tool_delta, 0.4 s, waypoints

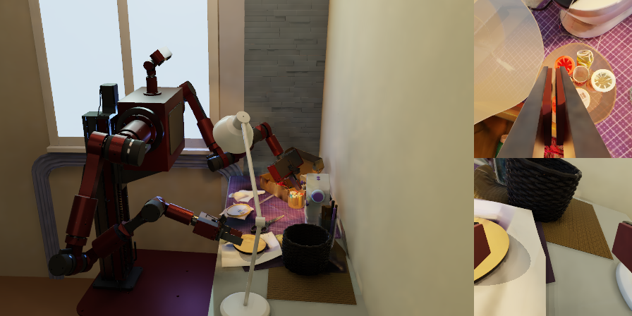R 4 748 1285, 93 35 -12, 0 -30 -95, 92. L 263 771 1749, 50 84 -22, -68 22 -70, 2. Camera 852, 0 34 94, 100 0 0

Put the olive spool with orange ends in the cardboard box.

L497499505500500501499
